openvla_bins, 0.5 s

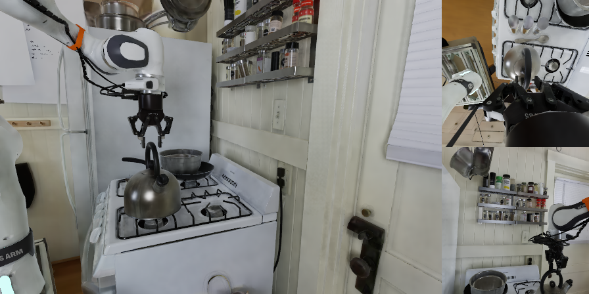R -227 -8 776, -3 98 17, 87 -6 50, 47. Camera 390, 2 -98 -18

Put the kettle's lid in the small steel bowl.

145 105 132 144 63 166 140
